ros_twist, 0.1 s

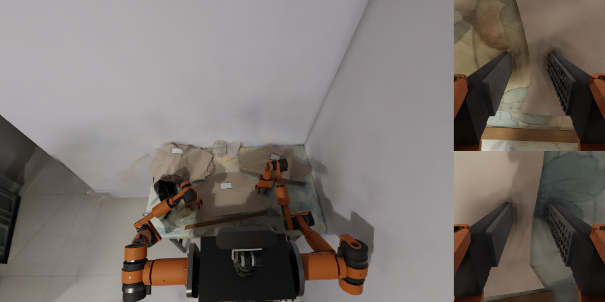R 489 -172 16, 0 2 -100, -14 -99 -2, 34. L 401 255 16, 1 0 -100, 21 -98 0, 36. Camera -93 35 1338, 57 1 -82, -3 -100 -3

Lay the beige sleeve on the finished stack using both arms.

right_twist: {linear: {x: 0.000, y: 0.001, z: 0.004}, angular: {x: 0.00, y: 0.00, z: 0.00}}
right_gripper: {position: 0.023}
left_twist: {linear: {x: -0.003, y: -0.005, z: -0.009}, angular: {x: -0.01, y: 0.07, z: -0.02}}
left_gripper: {position: 0.023}
